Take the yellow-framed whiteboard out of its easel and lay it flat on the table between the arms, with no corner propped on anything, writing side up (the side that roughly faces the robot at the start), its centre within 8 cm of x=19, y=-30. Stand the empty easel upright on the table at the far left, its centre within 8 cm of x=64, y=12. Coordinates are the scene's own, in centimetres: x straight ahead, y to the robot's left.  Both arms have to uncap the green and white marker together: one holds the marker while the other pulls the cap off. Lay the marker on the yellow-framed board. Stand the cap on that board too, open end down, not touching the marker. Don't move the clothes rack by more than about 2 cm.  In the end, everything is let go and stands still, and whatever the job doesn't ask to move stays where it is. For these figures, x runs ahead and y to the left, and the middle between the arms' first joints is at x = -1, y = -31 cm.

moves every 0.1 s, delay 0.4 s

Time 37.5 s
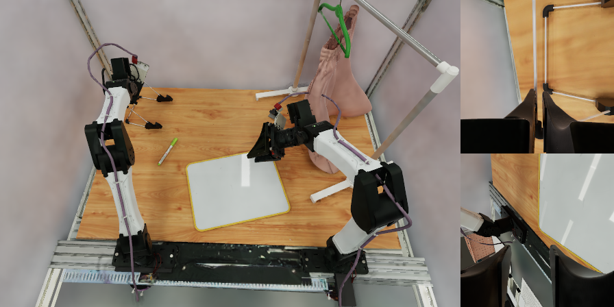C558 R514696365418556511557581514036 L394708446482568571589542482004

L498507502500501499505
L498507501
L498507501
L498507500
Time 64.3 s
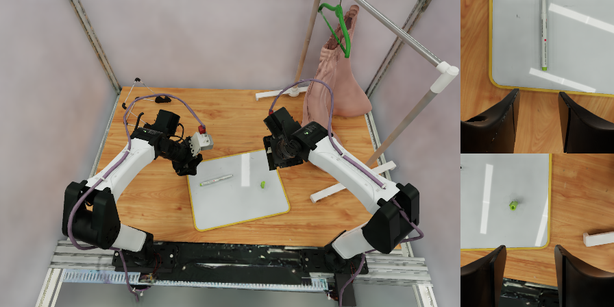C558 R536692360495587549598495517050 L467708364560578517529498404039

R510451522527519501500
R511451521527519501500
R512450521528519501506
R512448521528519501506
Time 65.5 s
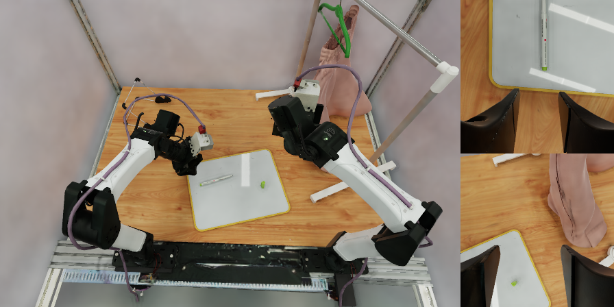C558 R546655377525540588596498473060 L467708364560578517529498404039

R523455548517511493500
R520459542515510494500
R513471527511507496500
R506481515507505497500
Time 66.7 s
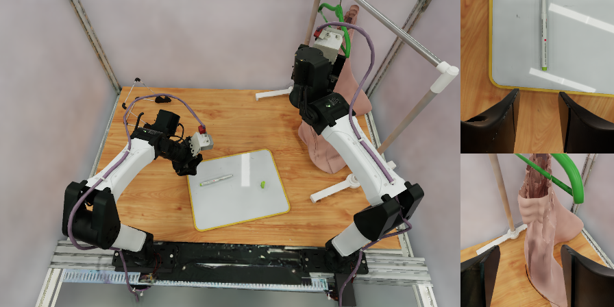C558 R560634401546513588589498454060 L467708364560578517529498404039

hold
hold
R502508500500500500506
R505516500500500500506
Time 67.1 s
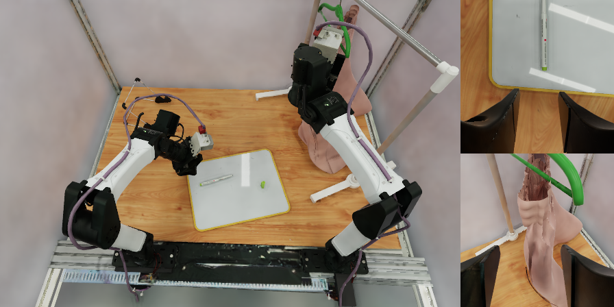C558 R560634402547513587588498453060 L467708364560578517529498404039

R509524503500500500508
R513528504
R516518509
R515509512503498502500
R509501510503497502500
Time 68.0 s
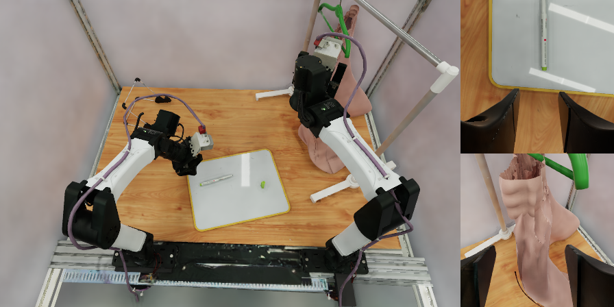C558 R565643406550513586587498450069 L467708364560578517529498404039

R502513513497497499500
R501512513497497499500
R502509512498497500500
R502505511499497500500
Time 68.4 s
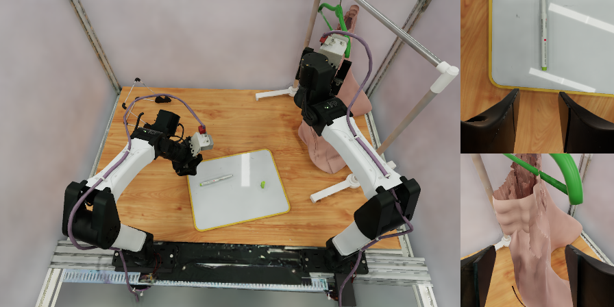C558 R567642409549511586587500451069 L467708364560578517529498404039

R501501508500497501500
R500498505501497501500
R498498503501497501500
R499498503501497501500
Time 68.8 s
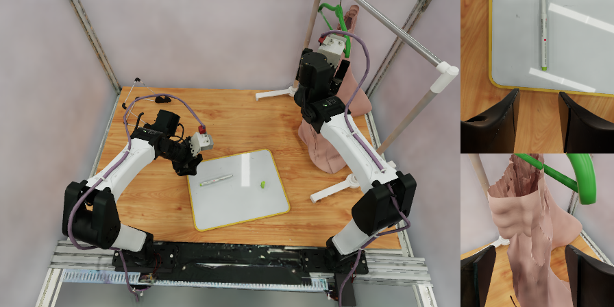C558 R568646411549513586587498451069 L467708364560578517529498404039

R499499503501497500493
R499499502501497500493
R499500502500498500486
R500501500500499500486
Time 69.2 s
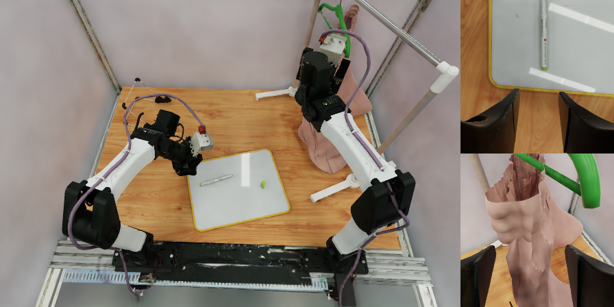C558 R568645412548513587587498451069 L467708364560578517529498404039

R500502500499499500486
R501502499499500500486
R501502499499500500486
R501502499499500500486
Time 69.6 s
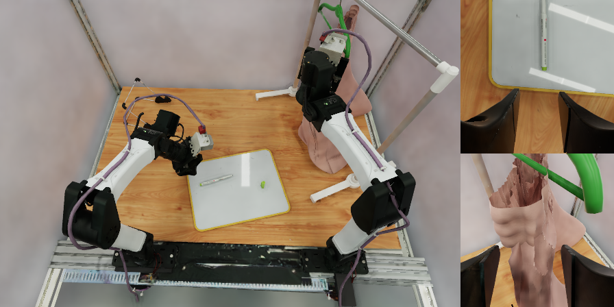C558 R568645413547512588588499453053 L467708364560578517529498404039

R500502499499500500486
R500501498499500500486
R501502498499501500486
R500502498499501500486
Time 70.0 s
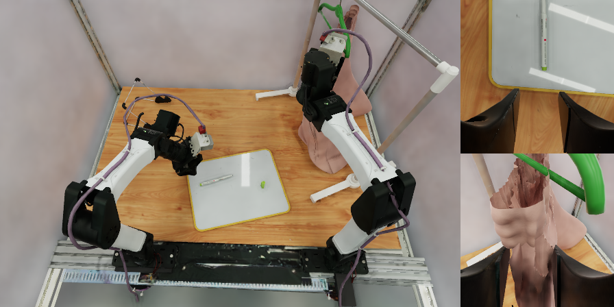C558 R568645413546512588588499453035 L467708364560578517529498404039

R500501499500500500488
R500500499500500500490
R500500499500500500493
hold
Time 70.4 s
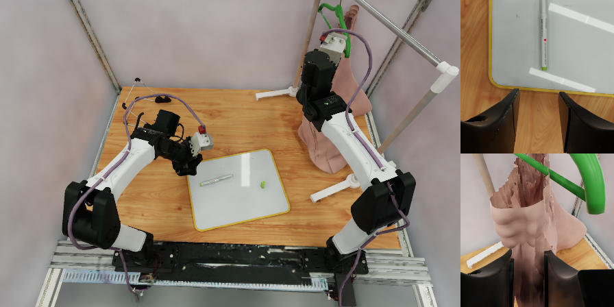C558 R568645413546513588589499453012 L467708364560578517529498404039

hold
hold
hold
hold
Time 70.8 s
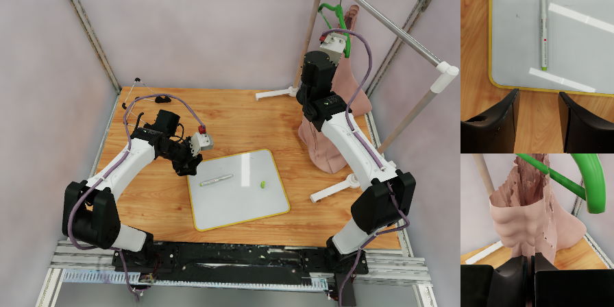C558 R568645413546513588589498453000 L467708364560578517529498404039

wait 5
R500499499500501500540
R500499499500501500540
R500500500500501500540
R501500500500501500540
R501499500500501500540
R501499500500500500531
R500499500500500500510
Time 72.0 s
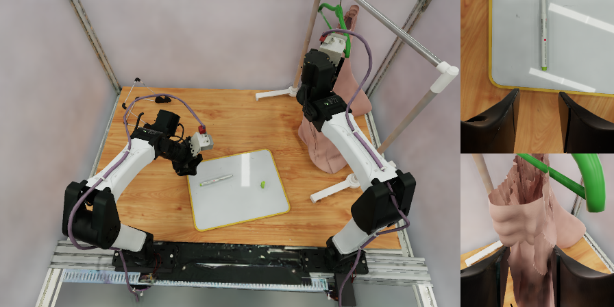C558 R568645413546513588588498453042 L467708364560578517529498404039

R500499500501500500505
hold
hold
hold
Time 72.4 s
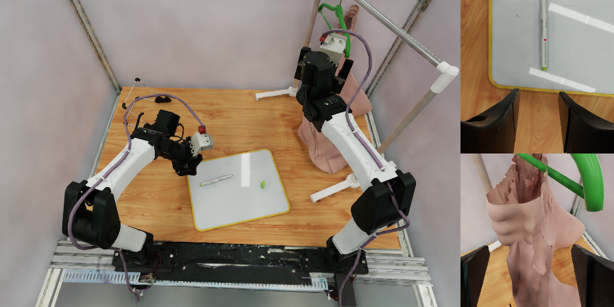C558 R568646413547513587588498453087 L467708364560578517529498404039

R500507500
R500515499
R500525499
R500527499
R500518501
R500513501503500502500
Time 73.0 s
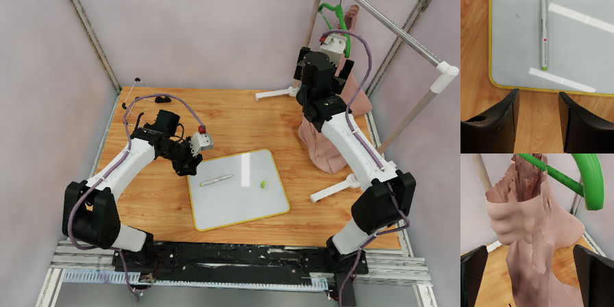C558 R569648412547513587588498453087 L467708364560578517529498404039

R500508501504500502500
R499510500504500502500
R499511500503500501500
R499505500503500501500
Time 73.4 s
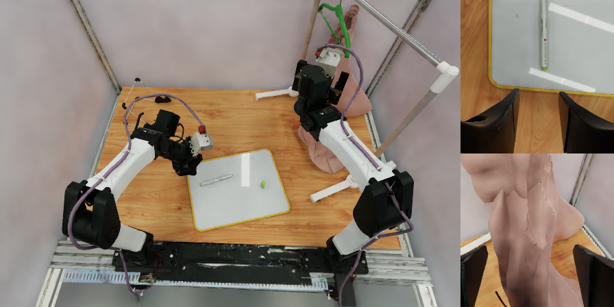C558 R569657412547515587588496453087 L467708364560578517529498404039

R500503501503500501500
R500502501503500501500
R500505500
R500506500
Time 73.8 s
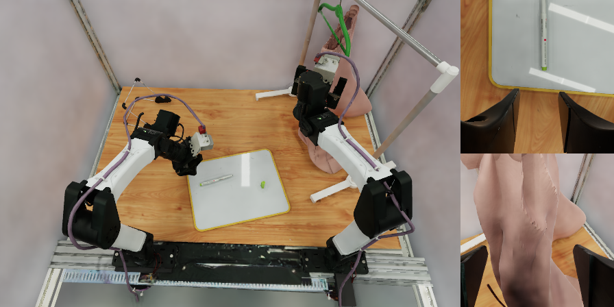C558 R569662411547515587588496453087 L467708364560578517529498404039

R500507500
R500503500
hold
R500498500
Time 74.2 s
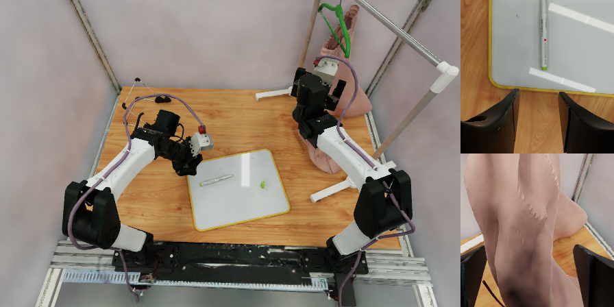C558 R569664411547514587588497453087 L467708364560578517529498404039

R500498500
hold
R499499500501500501492
R500500500500500500492
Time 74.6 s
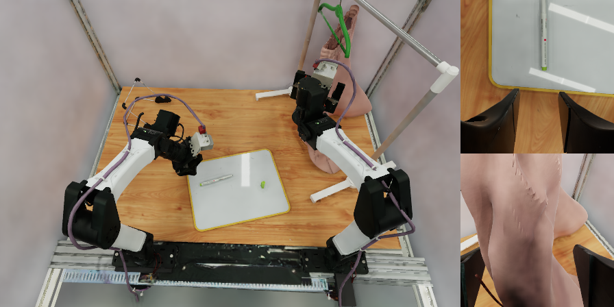C558 R569665411547514587588497453087 L467708364560578517529498404039

R500501500500500500484
R500501500500500500484
R500501500500500500484
R500500500500500500484
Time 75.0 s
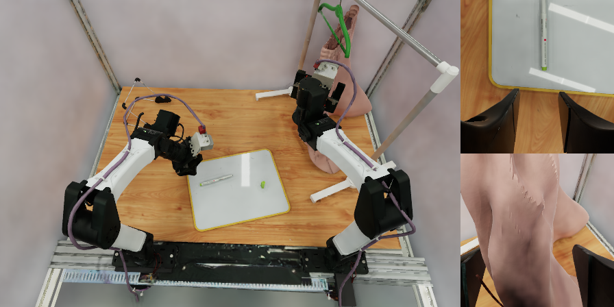C558 R569664411547513587588498453079 L467708364560578517529498404039

R500500500500500500484
R500500500500500500484
R500500500500500500484
R500500500500500500484
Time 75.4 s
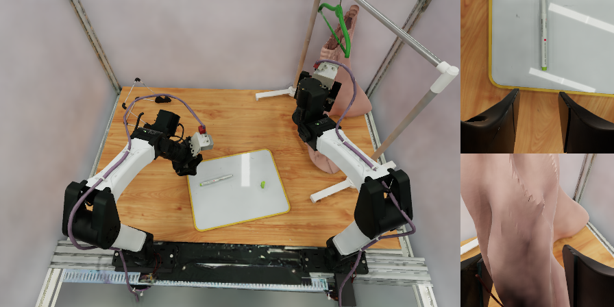C558 R569665411547513587588498453059 L467708364560578517529498404039

R499500500500499500484
R499500500500499500484
R499501500500499500484
R499501501500499500492
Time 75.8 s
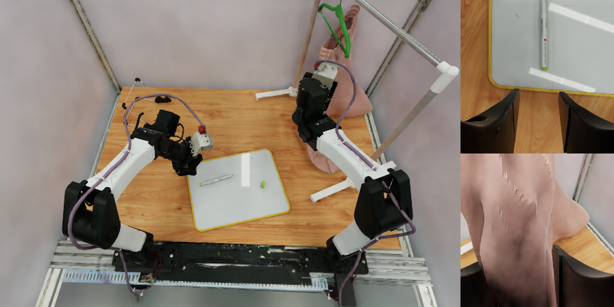C558 R569664411548512587588498452035 L467708364560578517529498404039

R499500501500499500492
R499500501500500500492
hold
hold
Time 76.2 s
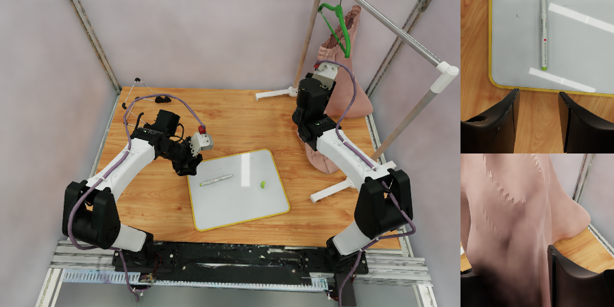C558 R569664411547512587588498452031 L467708364560578517529498404039

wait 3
R500499499500499500490
R500497497
R501496494500497500490
R501495490500496500490
R501495487500494500490
R501495486500494500490
